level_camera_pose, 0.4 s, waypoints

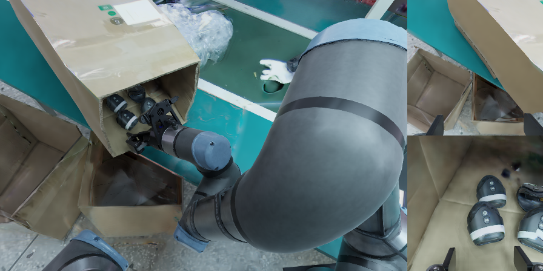R -154 687 378, -65 59 49, 67 13 73, 67. L -392 323 269, -6 87 48, 100 3 8, 87. Camera 756, 4 88 46, 100 -4 0
R461672345435559549567513573067 L402581317494587548600503508087

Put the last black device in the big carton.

R478667328435559548567513573068 L402581317494587548600503508088
